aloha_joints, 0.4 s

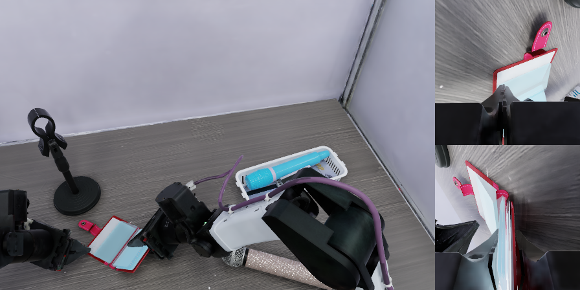R joints 41 126 69 16 -8 84, 363 97 17, 47 60 -64, -41 -50 -77, 12. L joints -3 102 52 -11 16 -63, 369 211 27, 44 -30 -85, 72 -46 53, 0. Camera -41 5 741, 67 -14 -73, -20 -98 1
[-0.047, 1.786, 0.902, -0.195, 0.278, -1.107, 0.00, 0.716, 2.197, 1.212, 0.273, -0.132, 1.462, 0.14]

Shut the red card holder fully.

[-0.050, 1.851, 0.878, -0.148, 0.264, -1.091, 0.00, 0.716, 2.197, 1.212, 0.273, -0.132, 1.462, 0.00]
